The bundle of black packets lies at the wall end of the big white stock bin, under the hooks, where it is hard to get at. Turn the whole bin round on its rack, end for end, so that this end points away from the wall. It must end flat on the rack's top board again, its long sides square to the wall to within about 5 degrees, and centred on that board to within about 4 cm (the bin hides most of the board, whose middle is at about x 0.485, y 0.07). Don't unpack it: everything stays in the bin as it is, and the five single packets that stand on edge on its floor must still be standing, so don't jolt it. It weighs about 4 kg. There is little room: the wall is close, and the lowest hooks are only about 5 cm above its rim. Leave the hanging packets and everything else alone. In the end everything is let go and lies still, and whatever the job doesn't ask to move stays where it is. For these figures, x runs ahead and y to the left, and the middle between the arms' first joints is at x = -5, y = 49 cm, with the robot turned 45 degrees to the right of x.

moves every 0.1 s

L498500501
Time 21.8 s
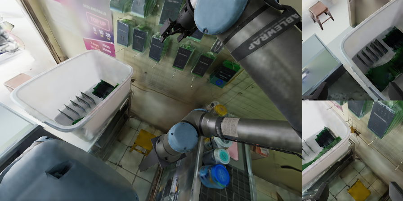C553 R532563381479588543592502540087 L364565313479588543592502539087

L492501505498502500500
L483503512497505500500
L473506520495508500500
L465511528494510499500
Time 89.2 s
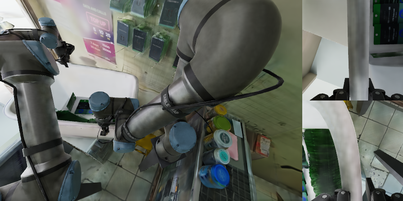C553 R466677314499600500499500400025 L360675442500600500499500400026

R500502500500501500519 L500504499500501500518
R500501500500501500519 L500503499500501500518
R499500500500500500519 L500501500500500500518
R500500500500500500514 L501501499500500499510
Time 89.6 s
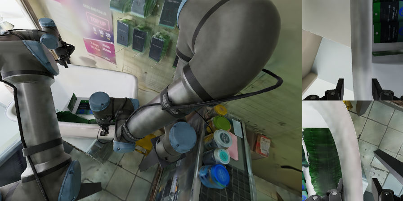C553 R466677314499600500498500400043 L360676442499600501499501400043

L501502498
L501502497
L500502498
hold
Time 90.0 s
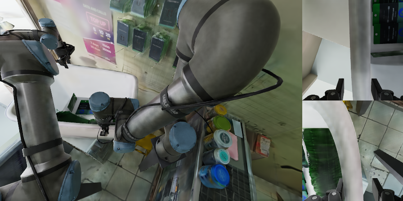C553 R466677314499600500498500400044 L360676442500600500498500400043

hold
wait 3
R500494500500500500540 L500497500500500500540
R501488501500500500540 L500494500500500500540
R501483501500500500540 L500490500500500500540
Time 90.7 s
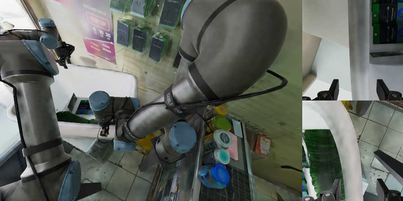C553 R467675314500600500498500400062 L360675441500600500498500400065

R499482501500500500532 L500488501500500500529
R498482501500500500520 L500488501500500500516
R498483502500500500507 L500490501
R501485505 L500490501
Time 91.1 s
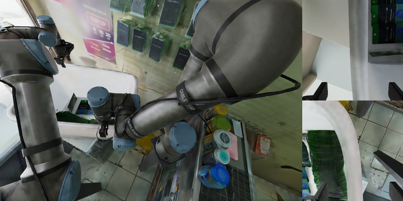C553 R467669314501600500498500400088 L360672441500600500498500400087

R504486507 L500489501
R505487509 L500488501
R505487509 L500488500
R505487510 L500489500
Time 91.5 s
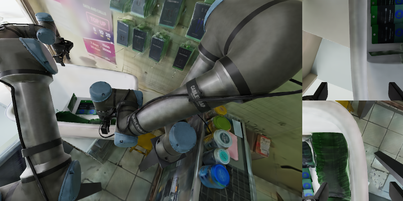C553 R469665317501600500498500400088 L360669441500600500498500400087

R505487508 L500490501
R505489509 L500490501
R506489509 L499489501
R507490511 L500489500
